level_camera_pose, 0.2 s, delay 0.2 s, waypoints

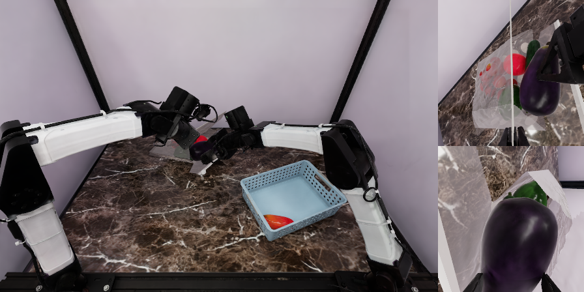R -38 529 615, -69 61 40, -49 -79 37, 51. L -109 427 573, 12 67 73, 70 46 -54, 1. Camera 658, -1 64 77, 100 1 0
R491632404431561540451421537051 L473607393512567573570546446001

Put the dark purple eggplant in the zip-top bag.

R486644406436566539448425541052 L473605393513566574572545447000
